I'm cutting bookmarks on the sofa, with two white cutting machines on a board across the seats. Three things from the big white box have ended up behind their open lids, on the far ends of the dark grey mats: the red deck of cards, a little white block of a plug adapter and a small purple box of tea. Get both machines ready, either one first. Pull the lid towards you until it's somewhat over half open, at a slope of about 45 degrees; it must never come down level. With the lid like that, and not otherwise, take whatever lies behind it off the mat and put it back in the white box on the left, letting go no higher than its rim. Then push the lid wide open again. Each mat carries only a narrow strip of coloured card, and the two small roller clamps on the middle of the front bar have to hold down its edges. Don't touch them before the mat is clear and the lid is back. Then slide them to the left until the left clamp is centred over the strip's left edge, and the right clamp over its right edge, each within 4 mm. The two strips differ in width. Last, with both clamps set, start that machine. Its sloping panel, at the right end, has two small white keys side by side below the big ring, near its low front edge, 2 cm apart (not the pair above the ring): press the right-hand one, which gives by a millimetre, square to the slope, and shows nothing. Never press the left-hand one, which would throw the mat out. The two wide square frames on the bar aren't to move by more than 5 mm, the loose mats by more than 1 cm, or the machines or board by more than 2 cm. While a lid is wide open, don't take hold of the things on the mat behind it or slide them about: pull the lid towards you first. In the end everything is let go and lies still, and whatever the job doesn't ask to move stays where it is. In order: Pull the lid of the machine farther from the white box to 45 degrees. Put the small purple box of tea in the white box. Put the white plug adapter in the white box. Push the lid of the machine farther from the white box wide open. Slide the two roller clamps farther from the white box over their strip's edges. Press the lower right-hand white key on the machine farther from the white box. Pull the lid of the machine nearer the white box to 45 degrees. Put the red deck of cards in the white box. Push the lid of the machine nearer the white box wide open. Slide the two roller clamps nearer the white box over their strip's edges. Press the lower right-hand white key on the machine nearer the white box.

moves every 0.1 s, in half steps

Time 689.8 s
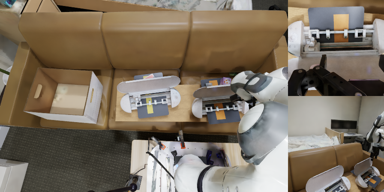C574 R626726302499600497400499494089e569577245

R522530500509494499500
R514512503506496498500
R506502506
R504498507
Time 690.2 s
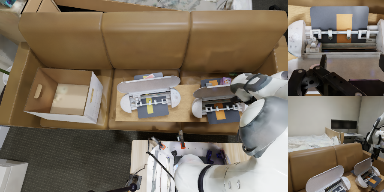C574 R628729301500600498400500492089e571579248

R503498505
R505498504
R504498502
hold
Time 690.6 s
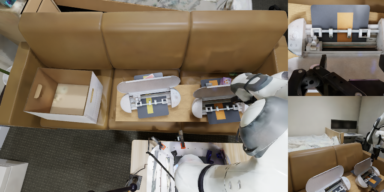C574 R628729302500600499400500491089e571579248

hold
hold
hold
hold
R495496551
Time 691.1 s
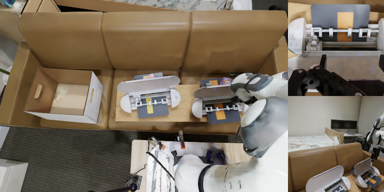C574 R628729302500600500400500491089e571579248

R492494603
R487492658
R484498689
R484518682494504502500
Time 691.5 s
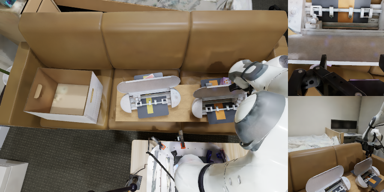C574 R626725323500600503401501489089e570582254

R489536664492506503500
R499562620491506501500
R504580588491506501500
R507598541493506500500
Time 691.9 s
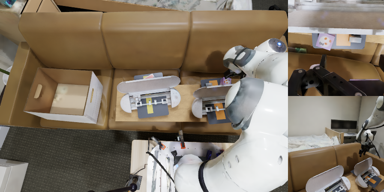C574 R624731341499600502401500489089e572591265

R505608508493506500500
R507600488494504499500
R509586480
R511550457
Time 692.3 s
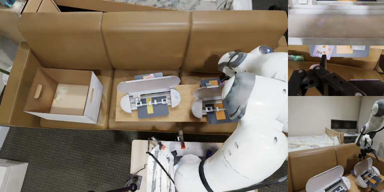C574 R625745339500600500400500491089e574598271

R512516433
R511496410
R506482391
R498484382
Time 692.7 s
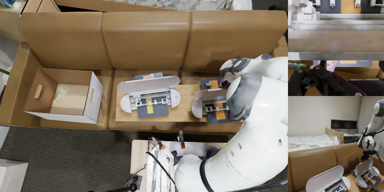C574 R628747328500600500400500491089e577597269

R495488377
R492500384
R492510391
R490522404
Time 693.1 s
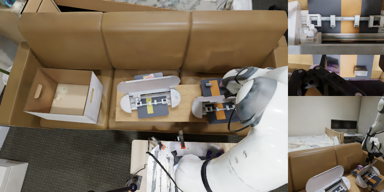C574 R630748313500600500400500492089e579593264

R489530417
R488520441
R490512462
R487476506
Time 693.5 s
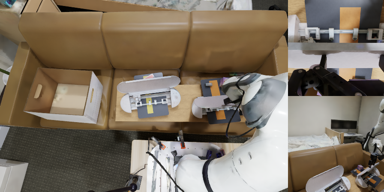C574 R629751306500600500400500491089e581592262

R487446542
R483434577
R482432602
R482472621
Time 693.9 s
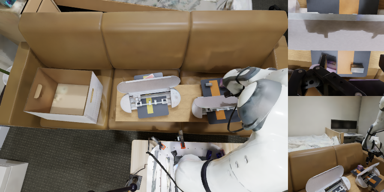C574 R627743317499600502401500490089e578591262

R485514628496504500500
R488548634493504500500
R493572637492504498500
R497574625492504498500
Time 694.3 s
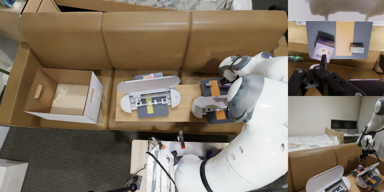C574 R624745337499600503400499490089e576597269

R500568612492502498500
R502554584492502498500
R505540563492502498500
R505526537492502498500
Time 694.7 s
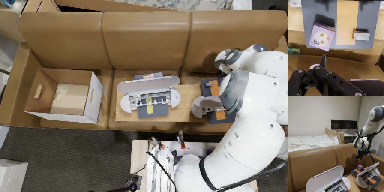C574 R624752350498600503401499490089e576607277

R506518520492502498500
R503512508491504497500
R501510502491504497500
R501508497491502497500
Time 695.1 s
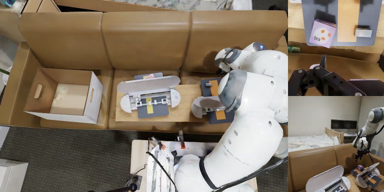C574 R624753352498600503400498490089e577609278

R500508496491502497500
R501508497493502497500
R502506499
R502504499
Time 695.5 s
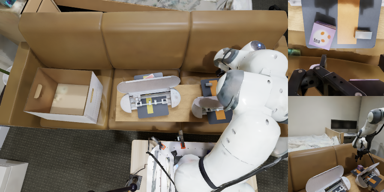C574 R624754352499600500400499491089e576610279

hold
hold
hold
hold
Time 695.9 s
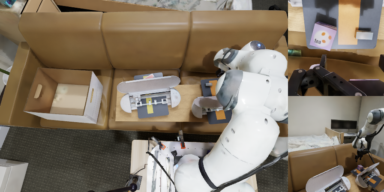C574 R624754352500600499400500492089e576611280

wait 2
R531526497500522500495
R564552492500544500495
R583570492501552502495
R585578495503554501500
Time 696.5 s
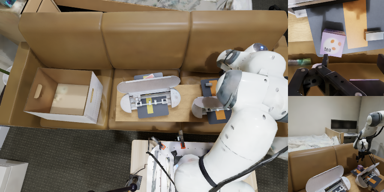C574 R632759349501600498400501510084e578615281

R568568502504544502500
R549552506504534502500
R526532514504520502500
R511516514504512502500
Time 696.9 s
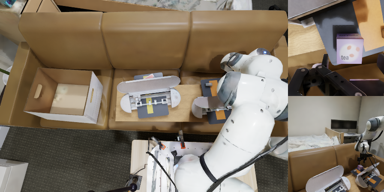C574 R640766348501600498403501525084e582623283

R503506512504506502500
R501502509502506503500
R499502506502504503500
R499504506
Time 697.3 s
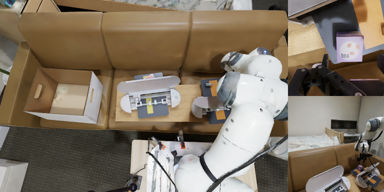C574 R640766350501600499404501527084e582624283

R499504503
R501504502
hold
hold
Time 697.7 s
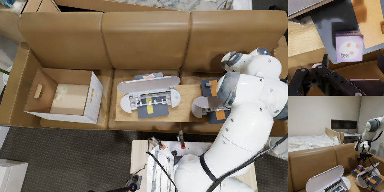C574 R640767350500600499404500528084e582624283

hold
hold
hold
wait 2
R497534499
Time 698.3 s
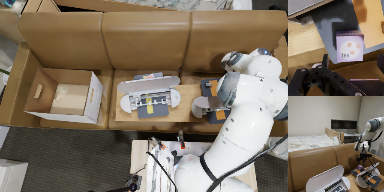C574 R640767350500600499404500528084e583625284

R497570499
R497586499
R500592504
R505578508
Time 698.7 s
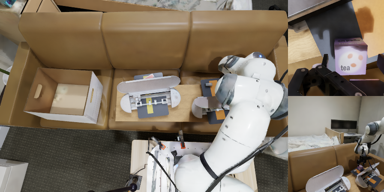C574 R639778348498600497404499528084e584631285

R509564513505500497500
R508538516506500498500
R508520516506500498500
R507508515
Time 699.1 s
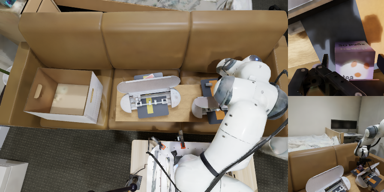C574 R639784348498600498404499528084e585637286

R506502513
R504500509
R503502508
R500502504
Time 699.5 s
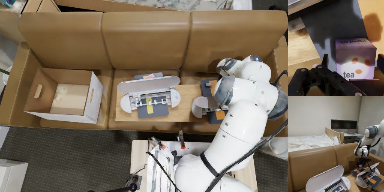C574 R640784350499600499404499528084e586638285

hold
hold
hold
hold
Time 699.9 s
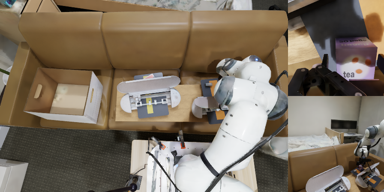C574 R640784350499600500404499527084e586638285

hold
hold
R499498498500500500460
R499498498500500500460
R499498498500500500460
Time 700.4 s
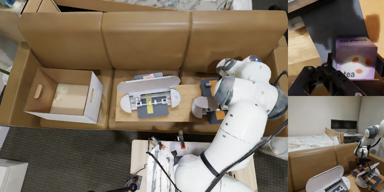C574 R640784350499600500404499527066e586638285

R499500498500500500460
R499500498500500500460
R498500497500500500460
R498500497500500500460
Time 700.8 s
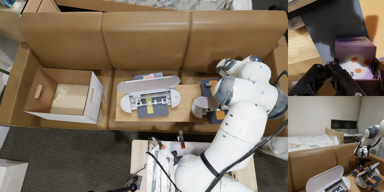C574 R640784350499600500404499527052e586638285

R498500497500500500460
hold
R498500497
R498500497
R500500496
R498500497
